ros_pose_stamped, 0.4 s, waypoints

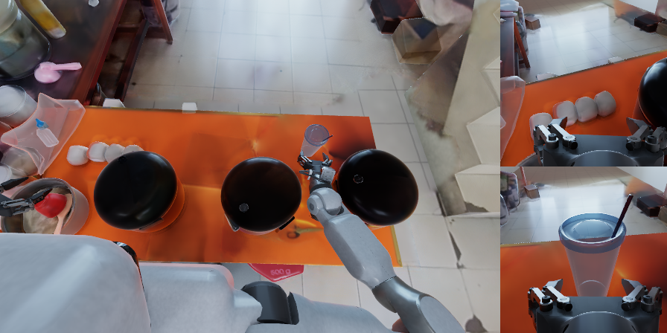R 527 -446 90, 85 -8 -53, -10 -100 -1, 89. L 298 459 267, 76 -29 -59, -37 -93 -2, 89. Camera 107 -175 931, 38 -1 -92, 3 -100 2
right_pose: {position: {x: 0.5273, y: -0.4463, z: 0.0904}, orientation: {x: 0.873, y: -0.043, z: 0.485, w: 0.020}}
right_gripper: {position: 0.0894}
left_pose: {position: {x: 0.2981, y: 0.4590, z: 0.2673}, orientation: {x: 0.874, y: -0.173, z: 0.448, w: 0.075}}
left_gripper: {position: 0.0894}

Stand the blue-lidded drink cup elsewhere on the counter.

right_pose: {position: {x: 0.5855, y: -0.4512, z: 0.0552}, orientation: {x: 0.872, y: -0.043, z: 0.486, w: 0.026}}
